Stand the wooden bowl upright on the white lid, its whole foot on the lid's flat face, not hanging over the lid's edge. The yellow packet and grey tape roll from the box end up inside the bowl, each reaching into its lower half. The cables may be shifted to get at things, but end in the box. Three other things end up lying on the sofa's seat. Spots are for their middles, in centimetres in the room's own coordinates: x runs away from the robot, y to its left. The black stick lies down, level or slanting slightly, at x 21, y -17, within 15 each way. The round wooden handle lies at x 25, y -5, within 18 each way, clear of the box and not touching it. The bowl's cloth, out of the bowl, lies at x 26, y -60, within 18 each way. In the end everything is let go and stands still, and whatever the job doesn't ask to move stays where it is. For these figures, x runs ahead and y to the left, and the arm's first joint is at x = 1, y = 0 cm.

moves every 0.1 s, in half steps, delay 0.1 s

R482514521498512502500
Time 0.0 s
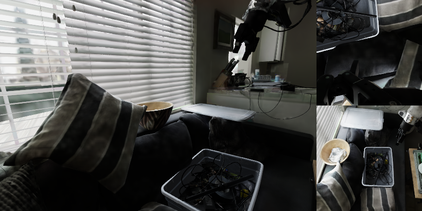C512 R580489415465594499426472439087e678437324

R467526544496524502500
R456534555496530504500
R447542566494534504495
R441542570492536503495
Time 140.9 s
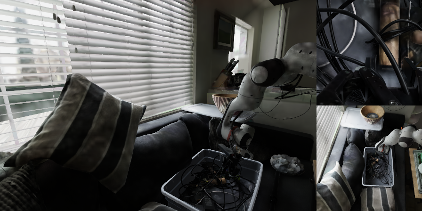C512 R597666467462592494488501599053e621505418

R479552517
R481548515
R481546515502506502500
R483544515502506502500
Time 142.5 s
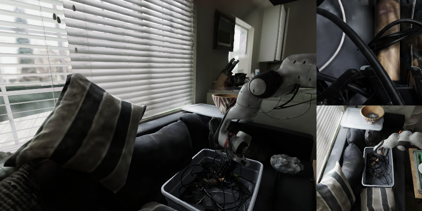C512 R593676469462592496490500600039e620516418

R502494498498500500462
R502494498498500500462
R500494498498498500462
R500494498
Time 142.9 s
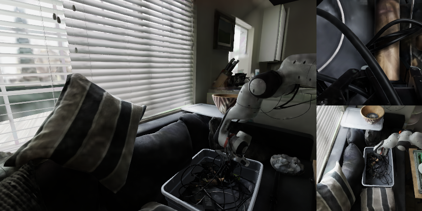C512 R593676469462592497491500600039e620516418

R500494498
R500494498
R500494496
R500496496
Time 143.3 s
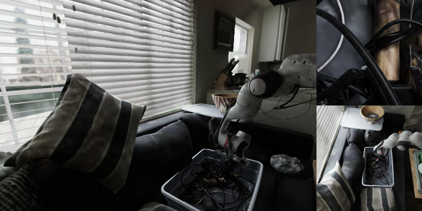C512 R593676469462592496490500600039e620516418

R500496496
R500496496
R500496496
R500496496
R500496496
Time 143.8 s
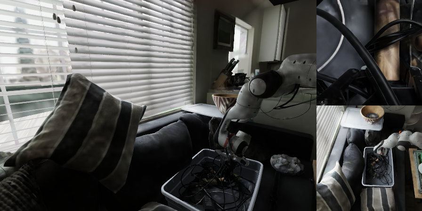C512 R593676469462592496490500600039e620516418

R502496496
R502496498
R502496498
hold
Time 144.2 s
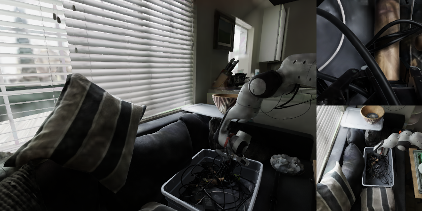C512 R593675469462592495490501599039e620516418

hold
hold
hold
R512472501
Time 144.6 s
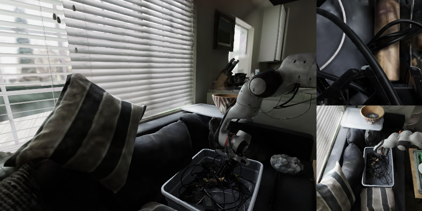C512 R593675469462592495490501599039e620513418

R522444502
R536406503502496500490
R542376501502490502490
R548352495500484502490
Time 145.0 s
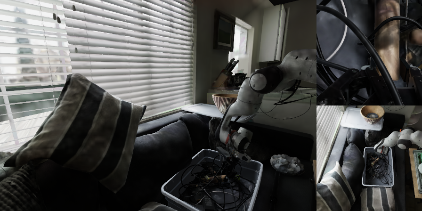C512 R597667470463593496489501599039e621506418

R553338488500480504490
R557334482500476504490
R560334478500474504490
R576348471502468502490
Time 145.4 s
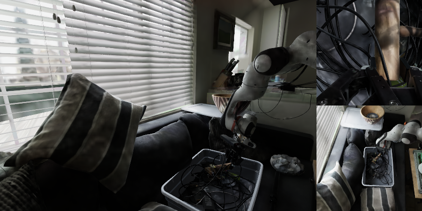C512 R607642470463592490478502598039e625485415

R592362469502466502490
R596398469502466502490
R594430471504468504490
R590454476504470504490
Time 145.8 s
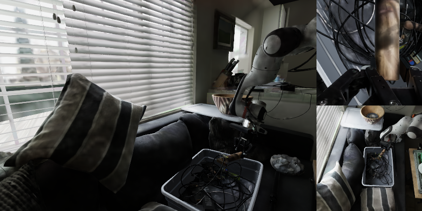C512 R621627466465592484466503594039e630472411

R565474487504476502490
R563488490506476502490
R567496495506474502490
R577500493506472502490
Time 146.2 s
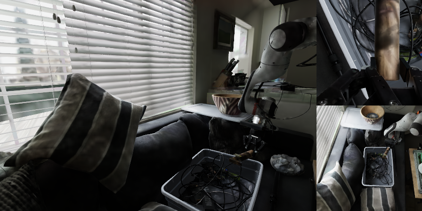C512 R632624461466592480456504590039e635468410

R564500501506476502490
R570502503506478502490
R574504503508476503490
R582508502508472503490
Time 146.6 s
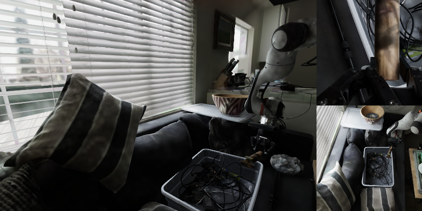C512 R646625456469592476447504585039e639467411

R568508505506476502490
R570512505506476502490
R576516505506474502490
R586520504506472502490
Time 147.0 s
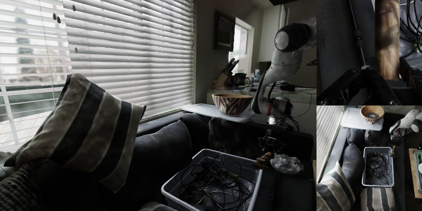C512 R655625454470592474440503580039e643467411

R572520507506476502490
R576528507506476502490
R580534508506474500490
R586540508506472500490
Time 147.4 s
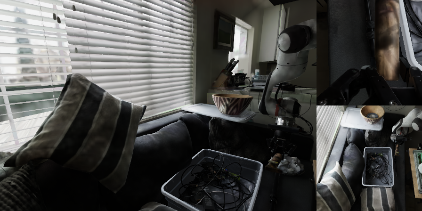C512 R668626449472592471432502573039e648469413

R576564509504476500490
R561586514504480498490
R542582523504484498490
R528596522501486492490
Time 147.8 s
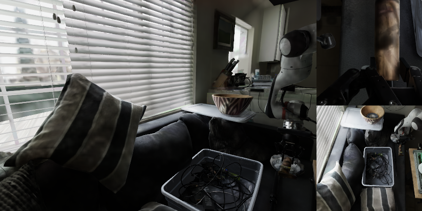C512 R676631445473591468428503570039e651473415

R520606524497488486490
R516592529499490486490
R521600520490492475490
R523604512482492467490
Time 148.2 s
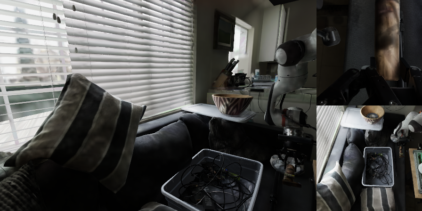C512 R677642442479590461427512568039e648484420

R524608498475492458490
R521610485471490456490
R504608476477490462490
R490606473482492471490
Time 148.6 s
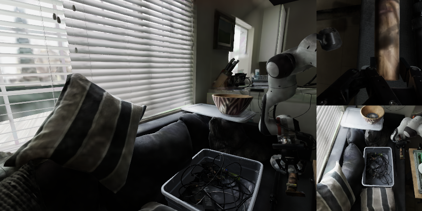C512 R678654435496585448431535564039e640496422

R491584487491492481490
R481574489499492492490
R471568488506494500490
R472558498508496503490
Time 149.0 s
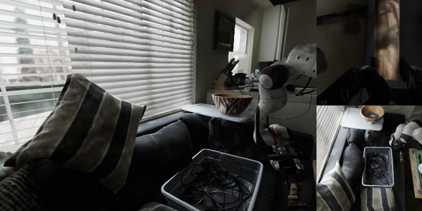C512 R675660429501582443432542560039e634503422

R461558491512496505490
R455556487514498505490
R453556483514498507490
R465548491514496505490
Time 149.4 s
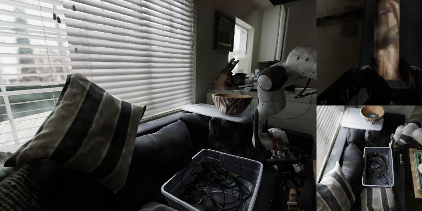C512 R669665423500583444432541561039e633505422

R472542496512496505490
R476538498512496505490
R476538500512496505490
R476538500512496505490
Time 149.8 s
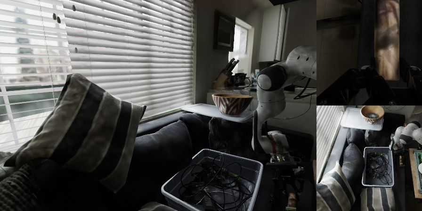C512 R666667420500584445432540562039e632505422

R478536502512494505490
R480534505512494505490
R481534507512494505490
R481534507512494505490
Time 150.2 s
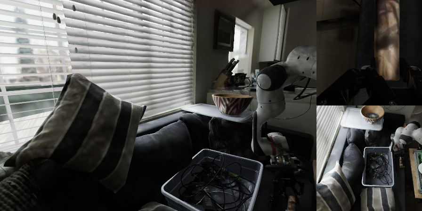C512 R664668418499584446432539562039e632505422

R483532509512496505490
R487530513510496505490
R491528515510496505490
R493528520510496505490
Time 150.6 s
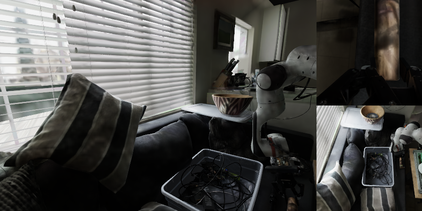C512 R663669416499584446432539562039e632505422

R493528520510496505490
R493528520510496505490
R495526516508496505490
R497522512506496502514
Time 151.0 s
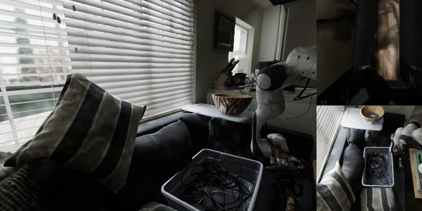C512 R662671418498586449430536562039e632506422

R499516510504498502512
R499510508502500500512
R500504506500500500506
hold
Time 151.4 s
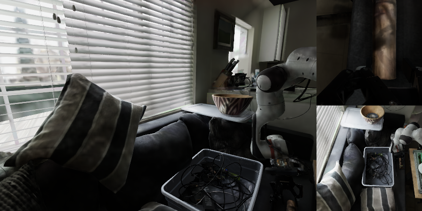C512 R662672419498586450430535562051e632507422

hold
hold
R500498496
R500498496
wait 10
R519486519
R537474541498500496500
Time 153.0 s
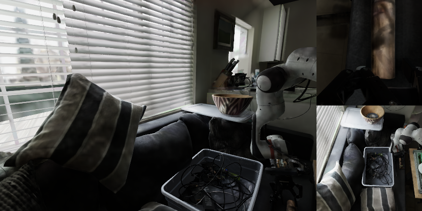C512 R662673419498586450430535562051e633508422

R543470549
R552464560494500494500
R556460564492500493500
R548464556494500494500
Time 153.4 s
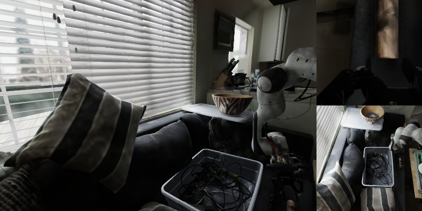C512 R671668427500585447430538561051e634507423

R552456560496500494500
R556446562496500496500
R547432570504500506500
R536420579515502517500
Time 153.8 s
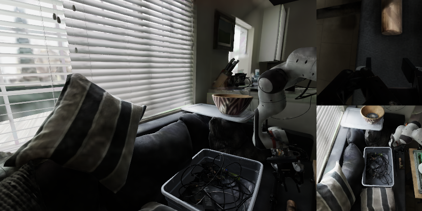C512 R679662436502585448431539561051e637504423

R515412575524502530500
R499406568531502540500
R482396553535502545500
R471388542537502547500
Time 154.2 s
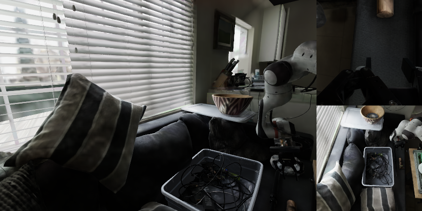C512 R681652446490590457427523564051e644495422

R472376532531500536500
R476368526526500526500
R476356526519500515509
R470348526511500509509
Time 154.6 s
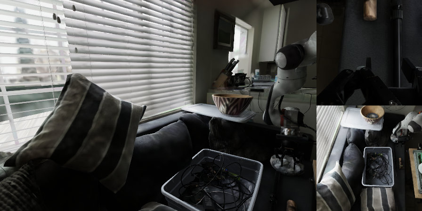C512 R680636452477592468425505566052e652480418

R470338528508500507521
R476330528504498502514
R480328531502500500526
R480328531500500498517
